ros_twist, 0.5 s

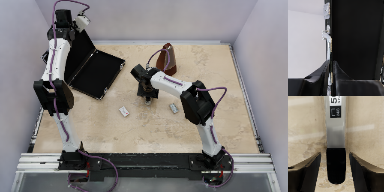R 346 -15 32, 36 -6 -93, -15 -99 0, 55. L 561 406 257, 74 30 -60, -30 -64 -70, 8. Camera -157 6 955, 48 0 -88, 0 -100 0

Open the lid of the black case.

right_twist: {linear: {x: 0.000, y: 0.000, z: 0.000}, angular: {x: 0.00, y: 0.00, z: 0.00}}
right_gripper: {position: 0.055}
left_twist: {linear: {x: 0.001, y: 0.000, z: -0.001}, angular: {x: 0.00, y: -0.01, z: 0.00}}
left_gripper: {position: 0.003}
